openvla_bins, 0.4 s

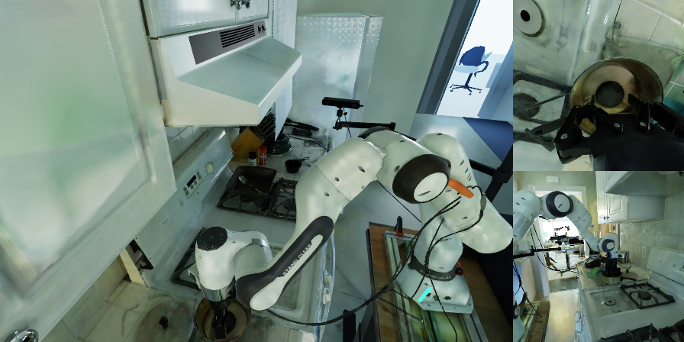R -98 437 757, -1 85 53, 7 53 -85, 78. Camera 803, 0 -84 -54

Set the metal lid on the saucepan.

103 95 104 127 115 150 223
